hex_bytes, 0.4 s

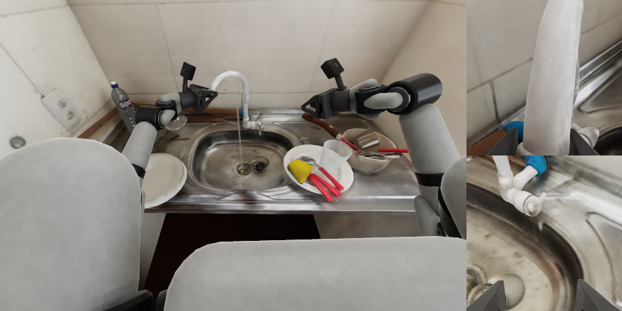R 237 296 505, -46 53 71, 84 0 55, 37. L -77 304 611, 76 10 64, 65 -1 -76, 25. Base. Camera 523, 0 72 70, 100 1 0

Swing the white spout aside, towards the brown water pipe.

8008008008008008009298167398278097FC805C40800800800
